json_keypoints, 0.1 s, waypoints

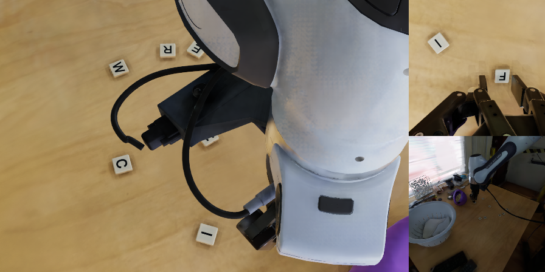R 659 -170 25, 0 0 -100, 16 99 0, 36. Camera 705 -353 539, -30 34 -89, 75 67 0
{"arm": {"points": [658.8, -170.0, 145.3, 654.4, -197.6, 25.3, 663.3, -142.6, 25.2]}}

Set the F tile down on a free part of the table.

{"arm": {"points": [657.3, -165.6, 143.5, 652.5, -192.6, 23.6, 661.1, -138.6, 23.5]}}
